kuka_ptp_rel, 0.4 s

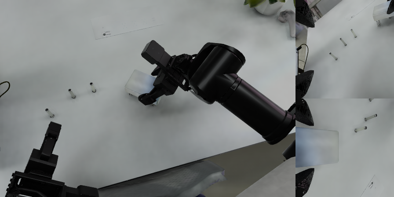R joints -41 -15 41 -82 -14 62 25, 569 -26 70, 38 43 -82, 75 -67 0, 92. L joints -58 83 -100 -145 -60 49 -47, 420 275 209, 73 0 -69, -54 61 -58, 92. Camera 163 79 888, 40 -11 -91, -27 -96 0

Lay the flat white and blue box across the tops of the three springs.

R: PTP_REL {A1 -0.70, A2 -5.64, A3 -1.61, A4 -11.82, A5 -6.59, A6 8.99, A7 -2.00}
R: GRIP(92.4)
